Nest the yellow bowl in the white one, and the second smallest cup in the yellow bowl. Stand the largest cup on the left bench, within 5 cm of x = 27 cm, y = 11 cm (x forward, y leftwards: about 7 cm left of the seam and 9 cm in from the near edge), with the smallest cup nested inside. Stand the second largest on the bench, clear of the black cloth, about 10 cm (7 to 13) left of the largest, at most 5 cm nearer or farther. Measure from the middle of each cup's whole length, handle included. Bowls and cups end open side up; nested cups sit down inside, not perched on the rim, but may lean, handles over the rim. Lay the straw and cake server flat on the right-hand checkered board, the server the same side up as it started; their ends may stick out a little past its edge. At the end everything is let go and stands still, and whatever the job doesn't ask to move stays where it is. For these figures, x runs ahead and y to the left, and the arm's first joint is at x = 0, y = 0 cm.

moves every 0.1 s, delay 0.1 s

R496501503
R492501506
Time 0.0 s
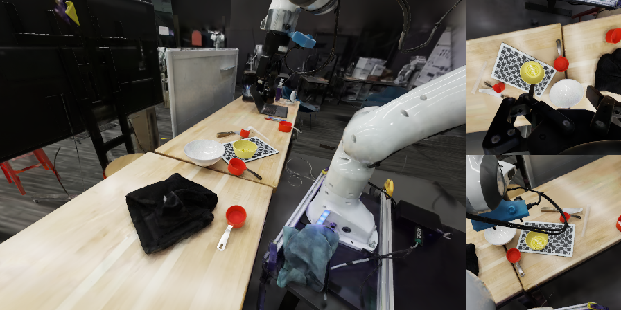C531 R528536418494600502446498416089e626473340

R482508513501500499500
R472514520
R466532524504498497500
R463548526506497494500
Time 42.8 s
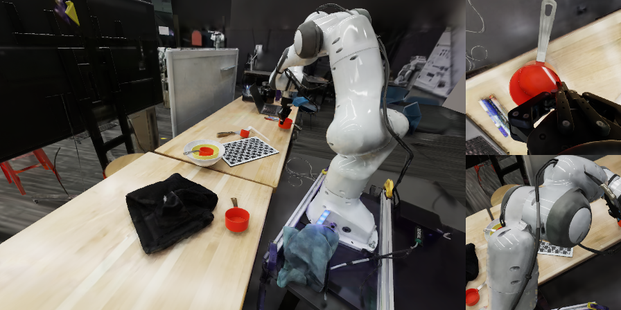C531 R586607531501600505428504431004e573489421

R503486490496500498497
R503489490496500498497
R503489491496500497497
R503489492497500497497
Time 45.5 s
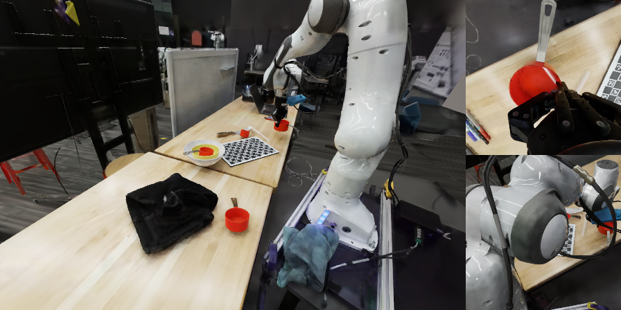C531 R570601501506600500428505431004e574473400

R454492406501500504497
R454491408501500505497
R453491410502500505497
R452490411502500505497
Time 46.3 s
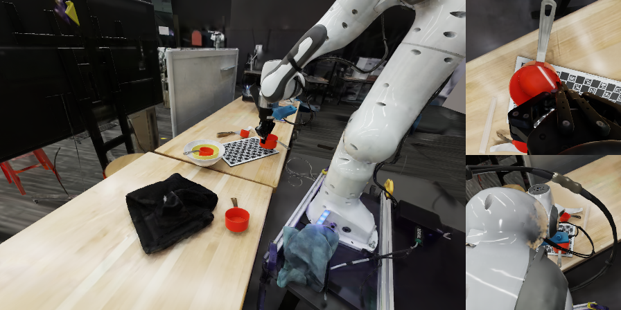C531 R541601446506600498429503430004e595463374

R454492418501501503497
R454493419501501503497
R453493418500502503497
R452493417499502503497
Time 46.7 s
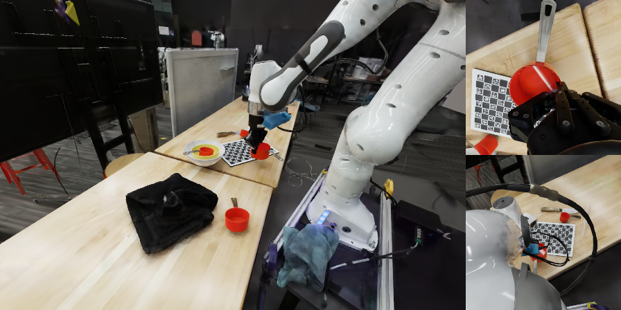C531 R527601419505600499429503429004e600462366

R452494419499502503497
R452494420499502503497
R457498429499503502497
R460501437499503502497
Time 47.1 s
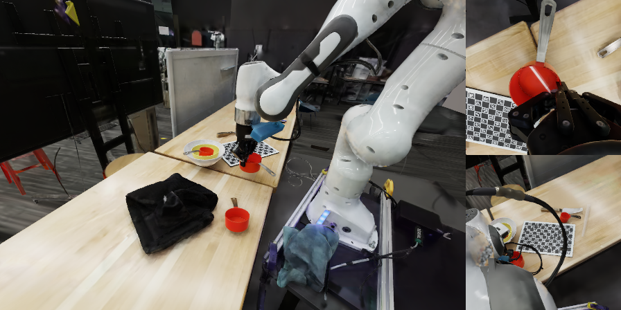C531 R514600394504600499430503429004e600462363

R468511456499502502497
R473520471498502501497
R480524485498502500497
R484526494498503500497
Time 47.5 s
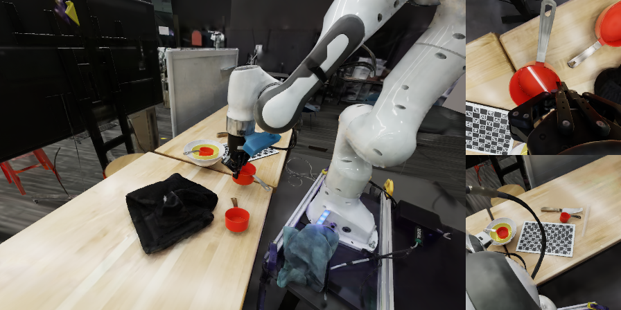C531 R508603379502600500430502429004e596462363

R485522497498503500497
R486518498498502500497
R487512499
R487506499
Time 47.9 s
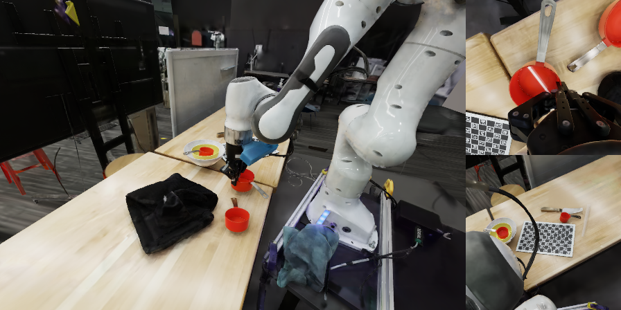C531 R507609378503600500429502430004e589462364

R487503500
R487501500
R487500500
R488500500
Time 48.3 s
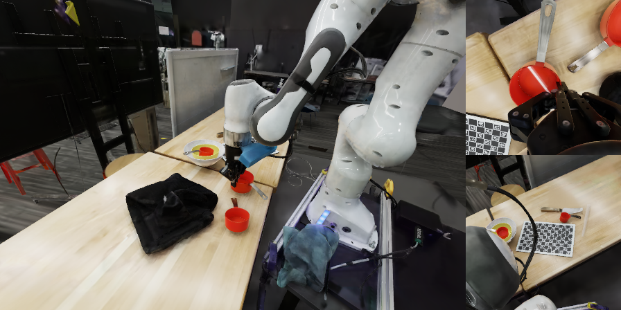C531 R507610378504600500429502430004e586462365

R488500499498502501523
R490501500499501501523
R493502500499501500520
R497502501499500500511
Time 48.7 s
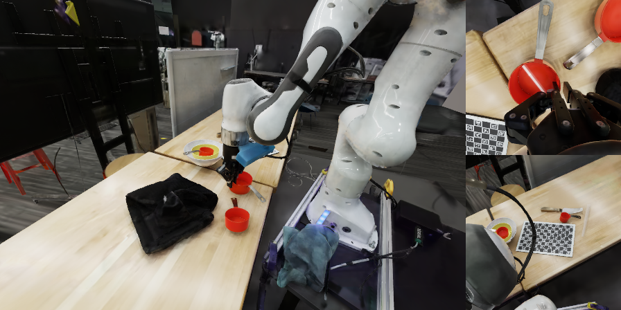C531 R504610378503600499428501431021e585462365

R500502502
R501500502
R502499502
R501499500
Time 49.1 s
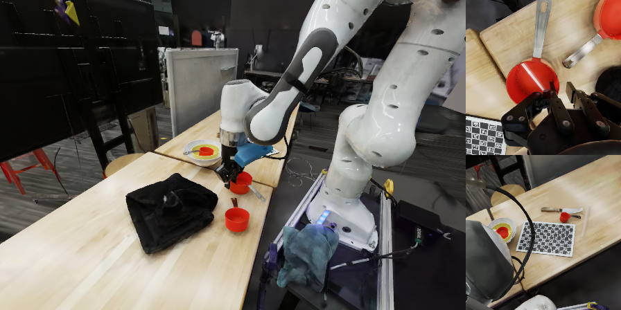C531 R504611378503600498427501431027e583462365

hold
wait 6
R501493500
R501488500
R501474501
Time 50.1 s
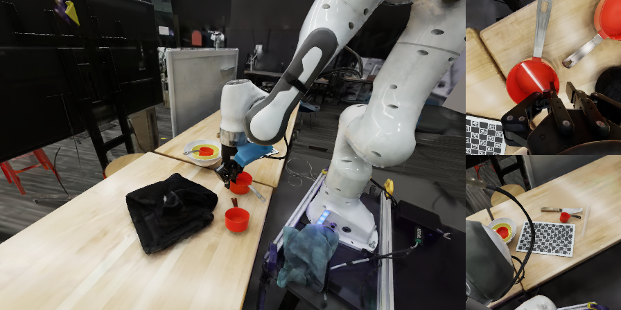C531 R503611378502600498428500431027e584462365

R503461501
R508457513
R513458524
R523469546500502499500
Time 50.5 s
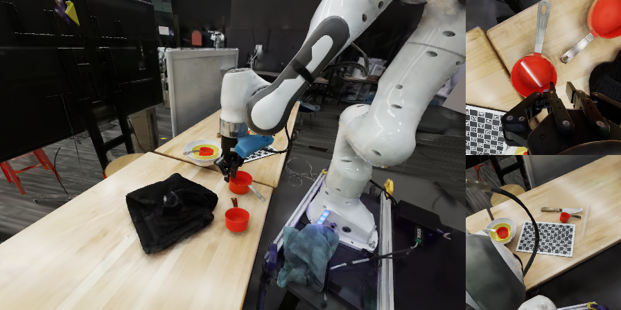C531 R503602380501600498428500431027e591462363

R530480563
R537490577501504498500
R541496584501505498500
R543499585501506497500
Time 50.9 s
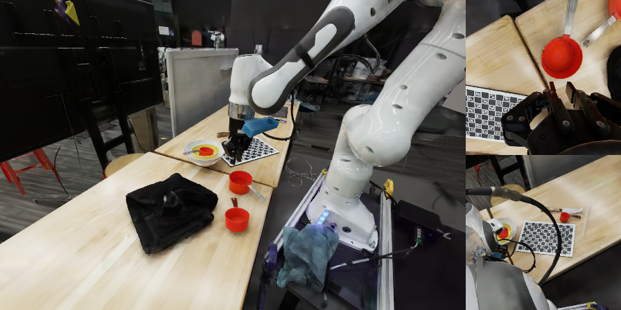C531 R509596398500600498425498433027e599462363

R542500585501506497500
R539499586501506497500
R536500588501507497500
R535502591501507497505
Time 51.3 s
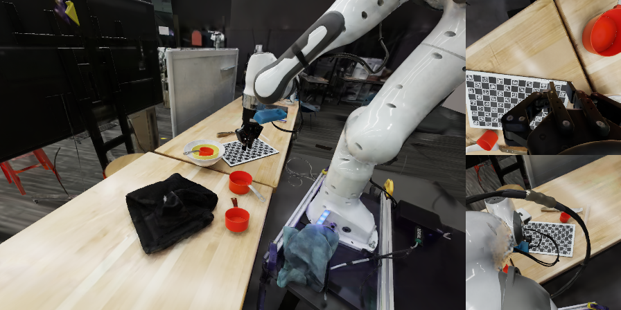C531 R521595423498600499421498439027e600462365

R535505592501507496505
R535506594501507495506
R535507594500507495500
R534508595500507496500
